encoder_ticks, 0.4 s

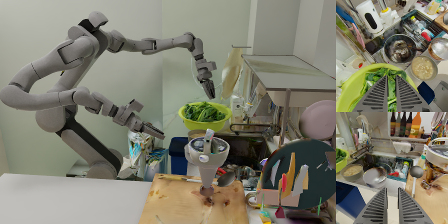R joints -115 -23 18 -162 26 -39 -1, 357 -205 210, 82 22 -53, 26 -96 0, 29. L joints -5 64 45 -95 -28 70 -53, 609 322 245, 34 -28 -90, -65 -76 -1, 19. Camera 519 -1485 796, -10 93 -34, 99 10 0
740,1788,2248,208,2344,1609,2032,29,1990,2779,2564,962,1724,2840,1441,19

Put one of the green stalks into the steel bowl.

740,1787,2248,209,2347,1609,2030,30,1798,2690,2796,1051,1887,2871,1323,20
